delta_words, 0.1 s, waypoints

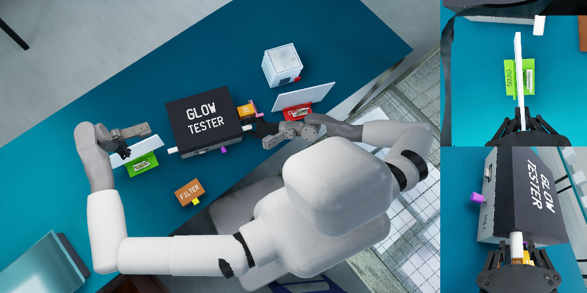R 124 1152 410, -87 45 19, -22 -70 68, 38. L -329 1055 289, 10 99 13, 44 8 -89, 5. Camera 1263, 1 96 27, 100 -1 0

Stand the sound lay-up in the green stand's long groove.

R right 0 tipaway 0 open 1 L left 3 down 3 away 4 tipaway 0 close 5
